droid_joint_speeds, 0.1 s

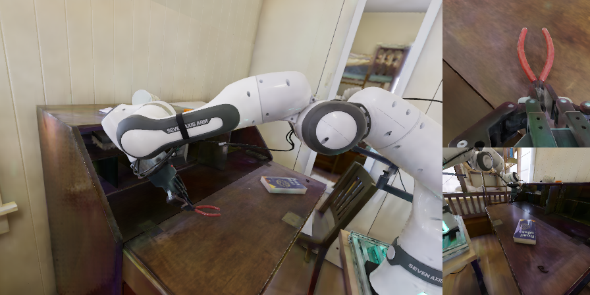R joints 10 64 7 -47 -19 73 -12, 609 82 45, -55 -34 -76, -49 87 -3, 15. Camera 349 594 448, 32 -89 -33, -91 -39 16

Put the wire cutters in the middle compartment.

[0.00, 0.01, 0.00, 0.02, 0.00, -0.01, 0.00, 1.00]
